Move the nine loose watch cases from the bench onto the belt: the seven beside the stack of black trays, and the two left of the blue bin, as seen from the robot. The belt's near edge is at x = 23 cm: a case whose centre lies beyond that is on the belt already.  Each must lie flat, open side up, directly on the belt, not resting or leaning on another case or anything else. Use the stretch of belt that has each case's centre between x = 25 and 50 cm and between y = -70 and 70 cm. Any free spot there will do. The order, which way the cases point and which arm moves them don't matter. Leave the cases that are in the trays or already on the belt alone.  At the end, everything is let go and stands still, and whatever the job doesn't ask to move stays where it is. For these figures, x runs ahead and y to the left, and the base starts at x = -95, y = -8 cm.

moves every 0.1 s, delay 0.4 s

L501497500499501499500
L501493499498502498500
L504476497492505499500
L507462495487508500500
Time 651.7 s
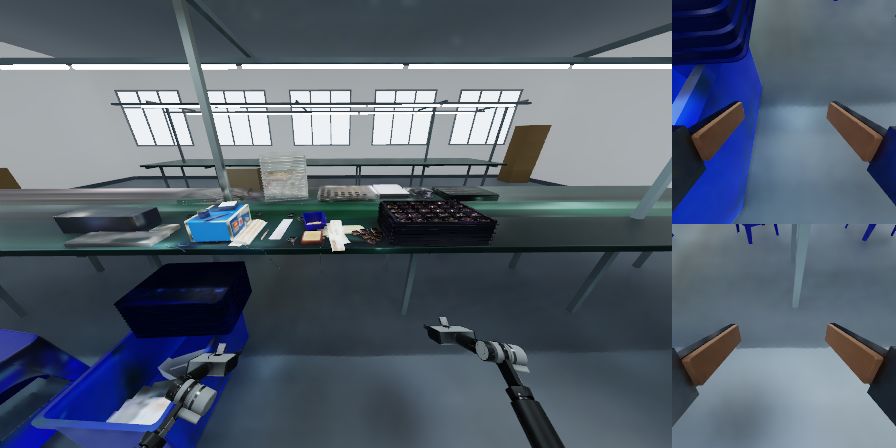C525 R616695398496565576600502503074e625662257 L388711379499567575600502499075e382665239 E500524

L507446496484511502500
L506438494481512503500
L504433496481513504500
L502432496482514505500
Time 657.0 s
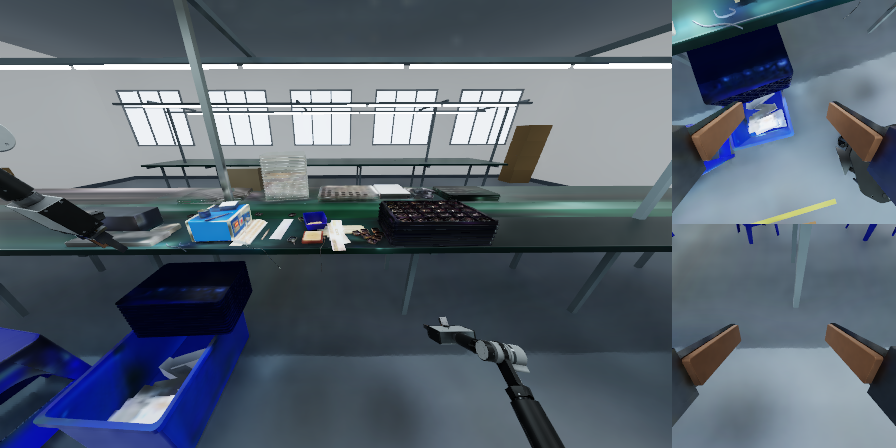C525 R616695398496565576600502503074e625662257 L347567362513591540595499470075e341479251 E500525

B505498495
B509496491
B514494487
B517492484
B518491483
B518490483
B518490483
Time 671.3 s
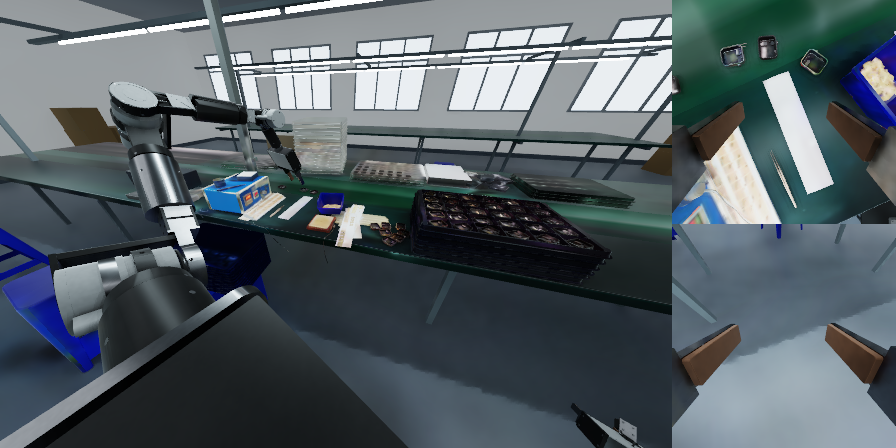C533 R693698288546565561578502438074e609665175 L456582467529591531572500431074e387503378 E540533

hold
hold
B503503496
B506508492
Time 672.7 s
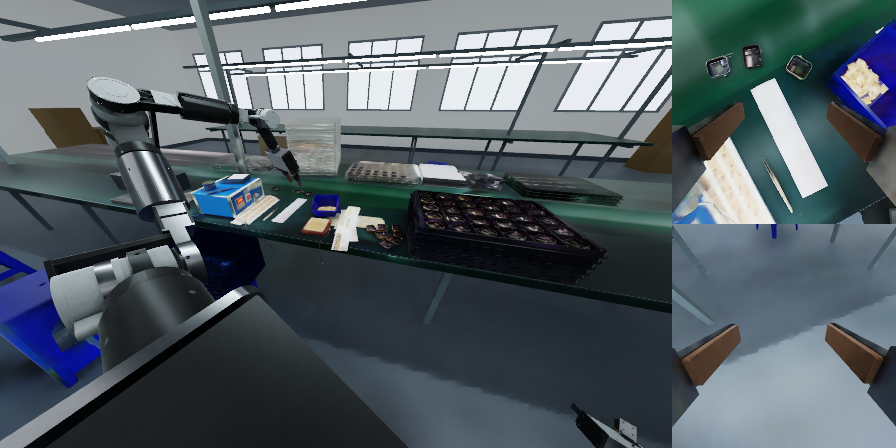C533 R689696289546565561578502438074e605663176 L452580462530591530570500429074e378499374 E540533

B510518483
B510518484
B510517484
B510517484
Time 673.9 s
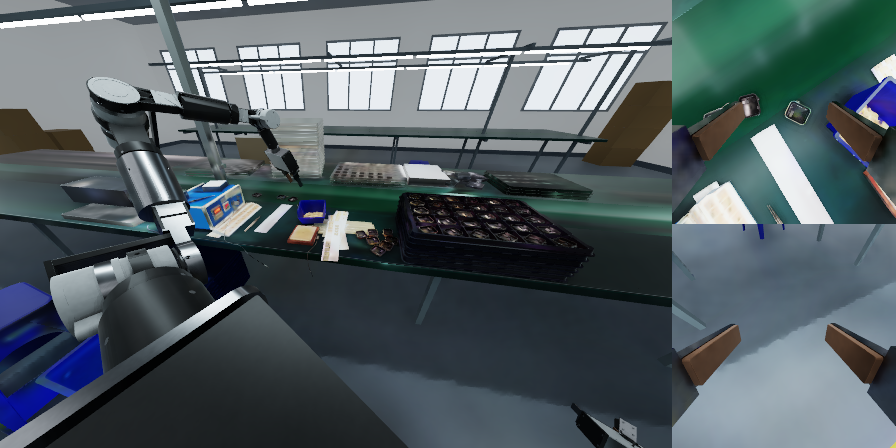C532 R694696291546565561578502438074e610664177 L457580464530591530570500429074e384499376 E540533

hold
hold
L501500500500497500500
L501500499500494500500
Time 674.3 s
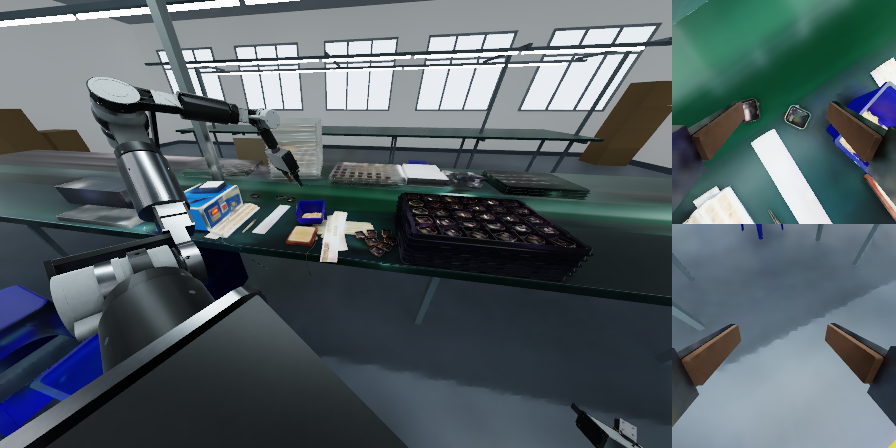C532 R694696291546565561578502438074e610664177 L457580464530591530570500429074e384499376 E540533

L502500497500480500477
L503500495500468500477
L502500493500461501489
L503501493500456501500
L503506493500458501500
L503513493500460501500
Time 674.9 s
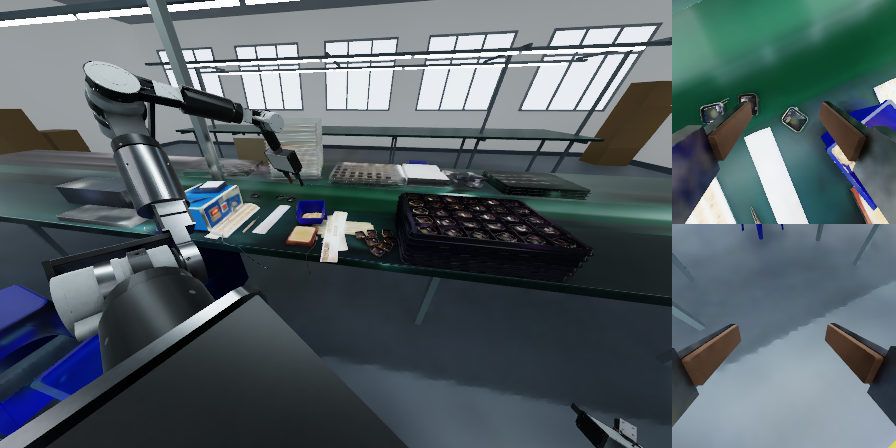C532 R694696291546565561578502438074e610664177 L458580464525590534581499442061e389494373 E540533

L503521495500472501500
L502528497500484501500
L500527498500492501500
L500524500
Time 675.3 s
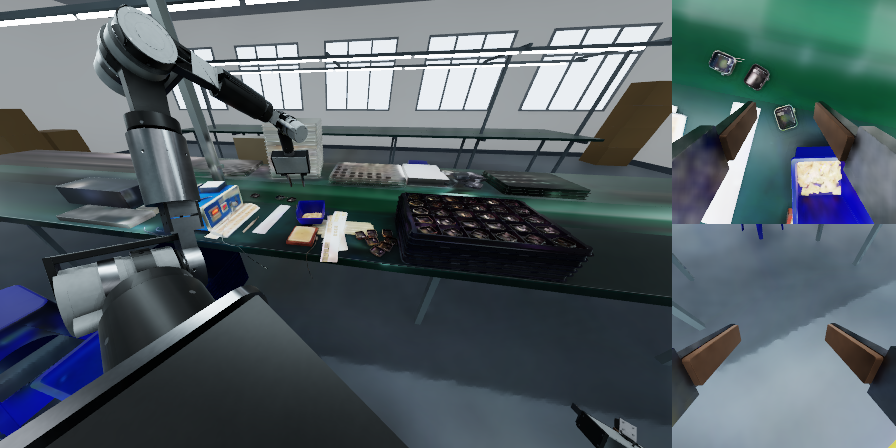C532 R694696290546565561578502438074e610664177 L459581460501591542600499502051e421479362 E540533

L500515500
L500508499
L500503500
hold
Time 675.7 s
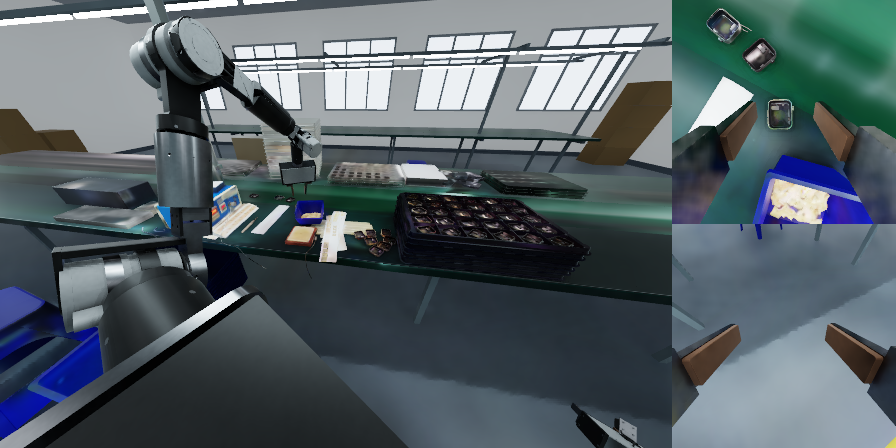C532 R694696290546565561578502438074e610664177 L460593459487591540595500531051e442482362 E540533

hold
hold
L498505499500499500500
L497509499500498500500
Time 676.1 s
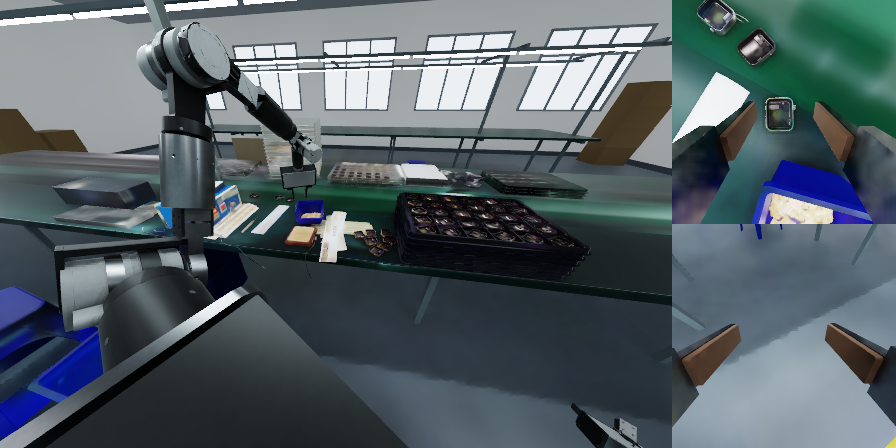C532 R694696290546565561578502438074e610664177 L460596459487591540595500531051e444483363 E540533

L497517499500498500500
L497523499500498500500
L497518499
L499511500
L500509500
L500507499
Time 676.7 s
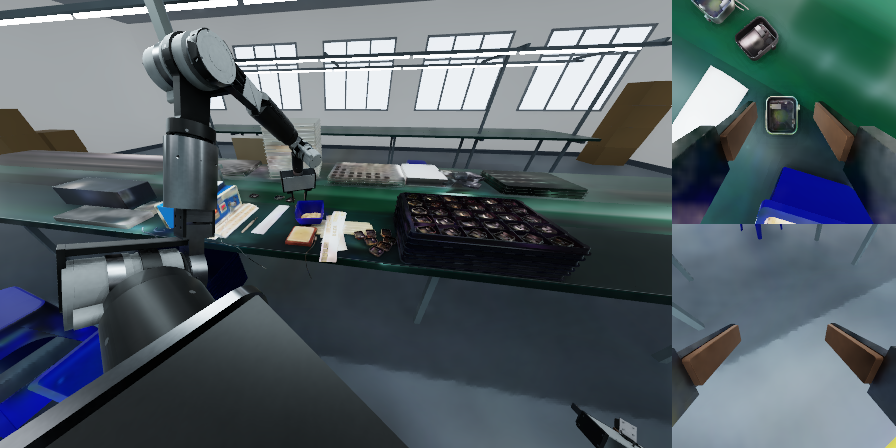C532 R694696290546565561578502438074e610664177 L459600459486591540594500533051e446484364 E540533

L500504500
L500502500
L500501500500499500475
L500501500500499500475
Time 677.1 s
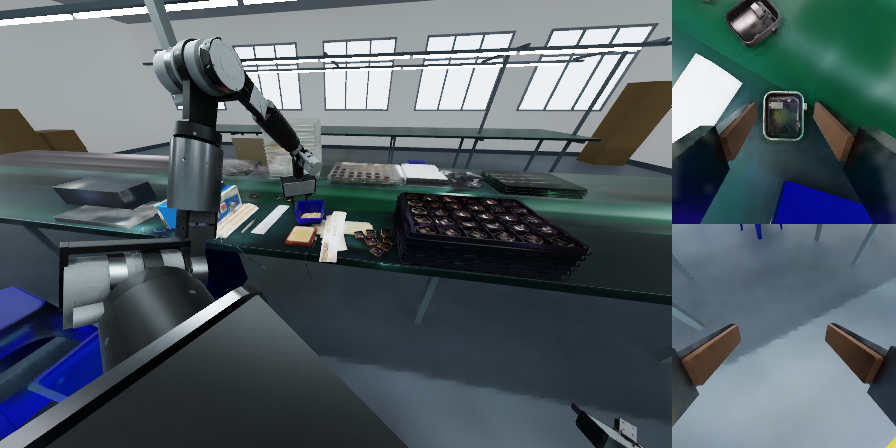C532 R694696290546565561578502438074e610664177 L459606459486591540594500534051e448486366 E540533

L500501500500500500490
L500501500500500500490
L500500500500500500490
hold
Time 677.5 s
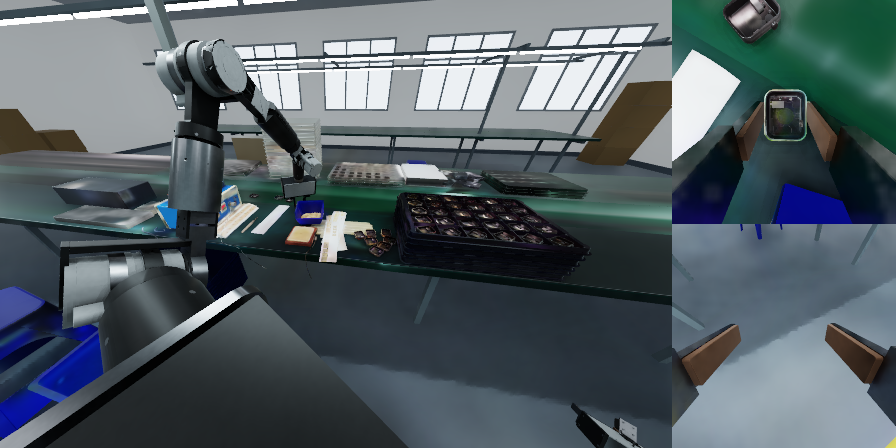C532 R694696290546565561578502438074e610664177 L459607459485591540594500535037e449487366 E540533

L500497500
L500493500
L501485501
L502479502500502500490
L508486514500509500490
L514494525500514499490
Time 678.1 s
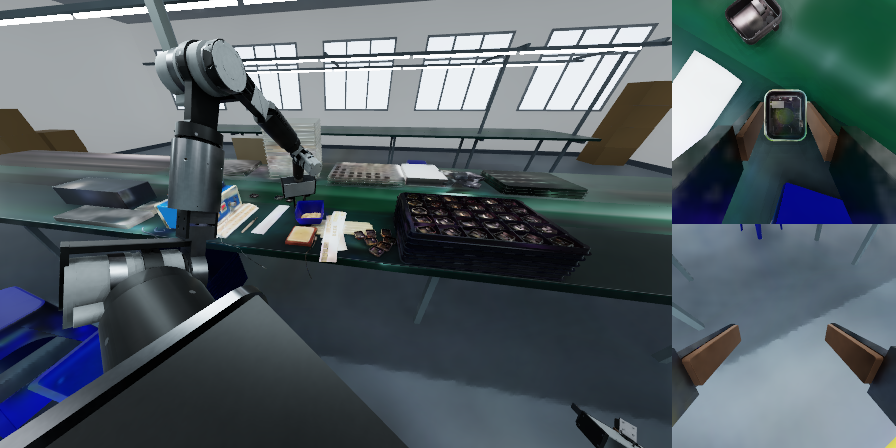C532 R694696290546565561578502438074e610664177 L459606459485591540594500535037e449486366 E540533

L519499533500518499490
L523501539500522500490
L517508529500517500490
L510513518500510500490
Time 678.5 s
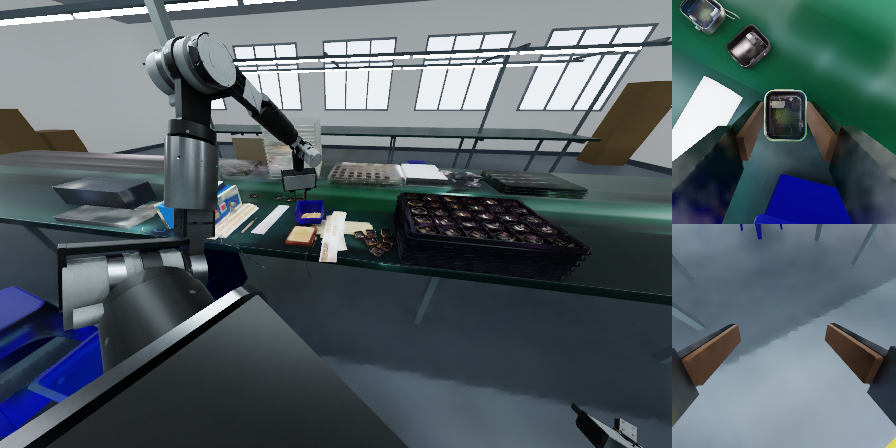C532 R694696290546565561578502438074e610664177 L461599463489591541597500526037e443486367 E540533

L505514508500504500490
L501516501
L500511500
L500506500
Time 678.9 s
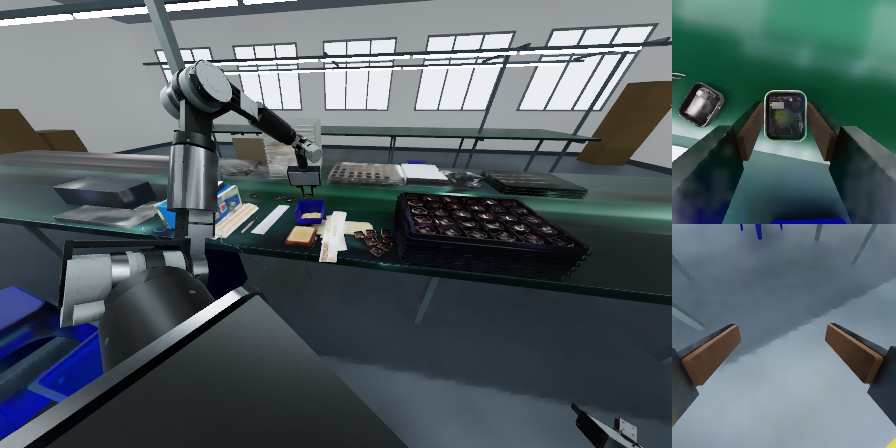C532 R694696290546565561578502438074e610664177 L469601476500591543600500500037e435493378 E540533

L500502500500500500514
L500501500500500500512
hold
hold
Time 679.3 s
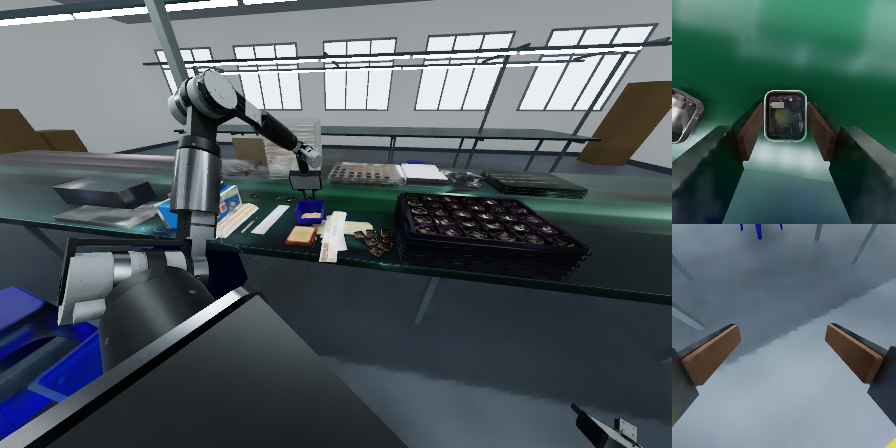C532 R694696290546565561578502438074e610664177 L470606477501591542600500498037e435496381 E540533

hold
hold
L500497500
L500494500
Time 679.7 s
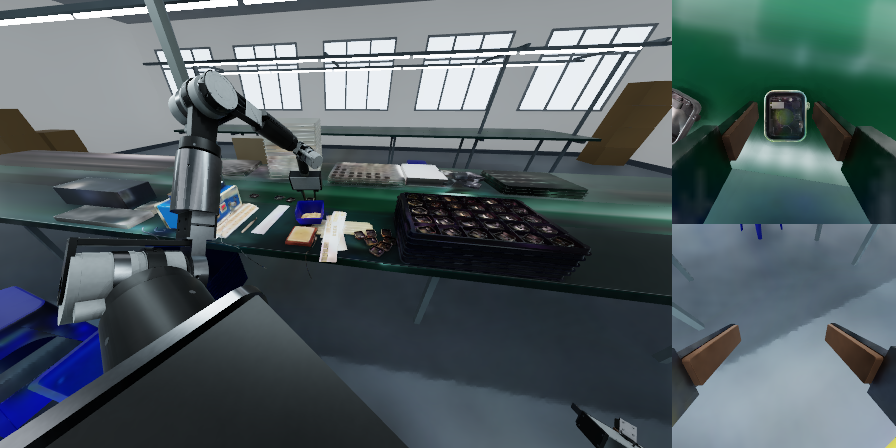C532 R694696290546565561578502438074e610664177 L470607477501591543600500497049e435496381 E540533

L501480499500501500500
L502468498
L512458486500508500518
L520452474500514500518
L530455461500520499514
L537461451500525499508
